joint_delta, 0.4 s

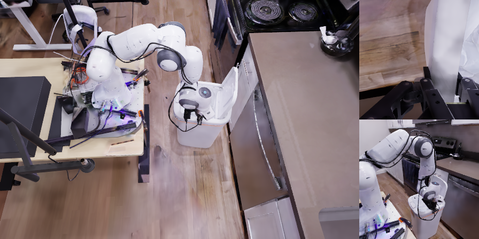R joints -10 57 1 -123 0 180 2, 477 -80 -365, 0 0 -100, 19 98 0, 30. Camera 279 -743 989, 5 45 -89, 100 -7 2

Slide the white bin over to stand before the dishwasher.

R452481497495468484471470
